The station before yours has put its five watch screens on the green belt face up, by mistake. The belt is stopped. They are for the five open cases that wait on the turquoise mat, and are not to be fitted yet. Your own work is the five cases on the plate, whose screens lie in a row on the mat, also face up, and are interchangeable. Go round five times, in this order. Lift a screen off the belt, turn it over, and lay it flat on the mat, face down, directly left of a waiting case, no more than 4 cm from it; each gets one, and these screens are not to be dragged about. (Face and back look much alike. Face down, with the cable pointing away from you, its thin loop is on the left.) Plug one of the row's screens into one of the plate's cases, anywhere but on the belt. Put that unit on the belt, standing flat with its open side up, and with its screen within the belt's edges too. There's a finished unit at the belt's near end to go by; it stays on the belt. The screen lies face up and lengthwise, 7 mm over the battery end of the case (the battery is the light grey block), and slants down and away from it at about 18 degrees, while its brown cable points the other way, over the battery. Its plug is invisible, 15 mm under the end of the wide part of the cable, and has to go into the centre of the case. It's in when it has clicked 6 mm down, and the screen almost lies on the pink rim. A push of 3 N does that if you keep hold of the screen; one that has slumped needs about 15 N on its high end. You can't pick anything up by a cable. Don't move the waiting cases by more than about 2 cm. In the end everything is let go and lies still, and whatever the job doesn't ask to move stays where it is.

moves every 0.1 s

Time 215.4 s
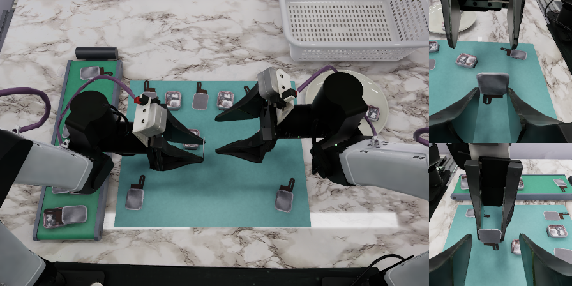C566 R500637315400500498498500600059 L495650311600504497498493400034

R495506504497502499500 L505482514506497497490
R495506504497502499500 L505482514506497497490
R496505503497502499500 L505482514506497497490
R497503502 L504484512506497497490
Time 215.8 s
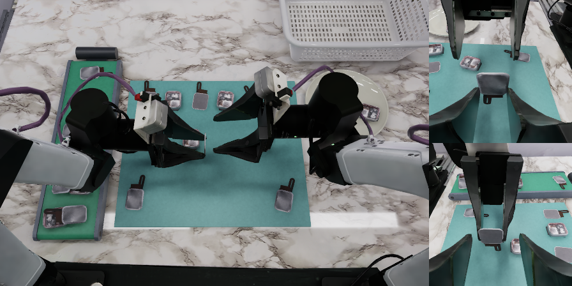C566 R499639316400501500500502600059 L496648314600503499499495400034

L502487508505498498490
L501491504503499498490
L501493502503500499490
L500494501
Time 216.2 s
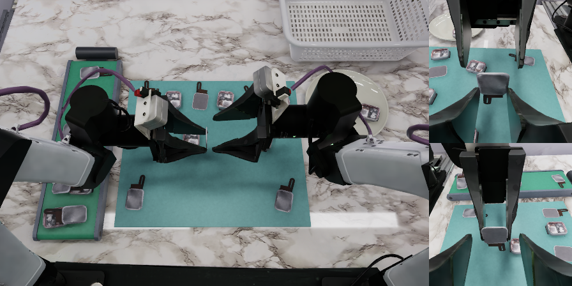C566 R499639316400501501501502600059 L496646315600502500500497400034

L500495500
L500498499
hold
L500502499
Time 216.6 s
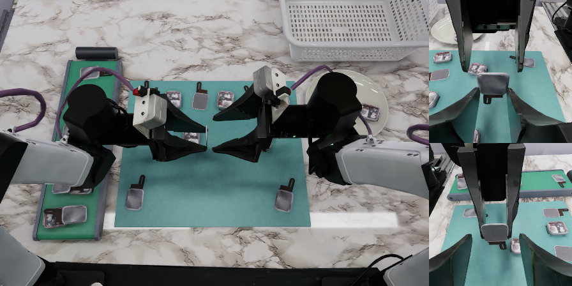C566 R499639316400501501501503600059 L496645315600501500500499400034

L500502499
L500502499
L500502499
L500502499
L499502500
L499502500
L499502500
L499502500
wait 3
R498499500
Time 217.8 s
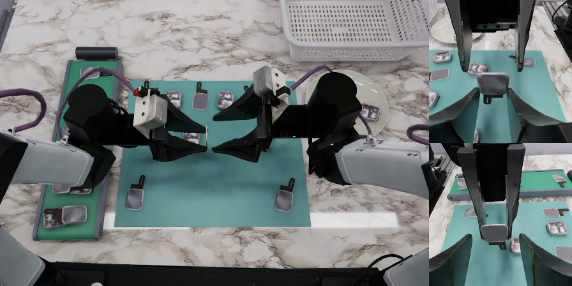C566 R499639316400501501501503600059 L496645315600501500500499400034

R495499499
R492499499
R491500499
R492500501
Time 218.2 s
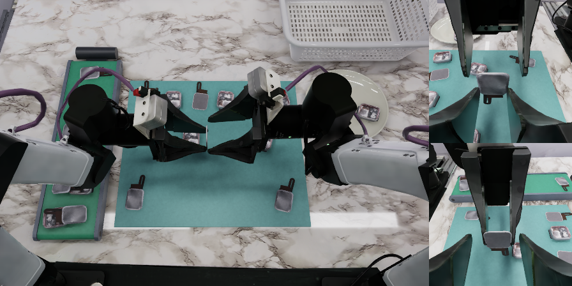C566 R496638315400501499499502600059 L496645315600502500500499400034

R495500502
R498501503
R500501503
R500501502
